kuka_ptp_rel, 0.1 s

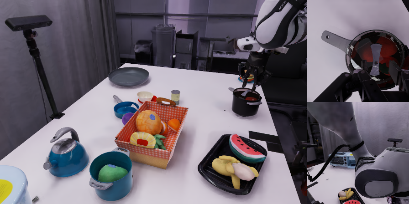R joints -30 18 -15 -138 5 161 -104, 358 -380 128, 3 -11 -99, -82 56 -9, 40. Camera 503 503 511, 27 -82 -50, -95 -31 0

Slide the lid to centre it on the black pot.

PTP_REL {A1 0.08, A2 -0.30, A3 -0.06, A4 -0.42, A5 -0.12, A6 0.13, A7 0.12}
GRIP(40.5)
